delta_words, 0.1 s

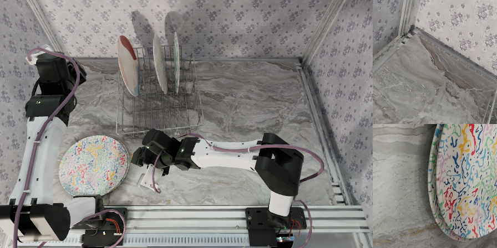R -145 823 328, -66 75 11, -73 -67 13, 55. L -365 586 533, -34 43 84, 83 -28 48, 53. Camera 931, 0 86 51, 100 0 0

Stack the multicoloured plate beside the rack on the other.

done
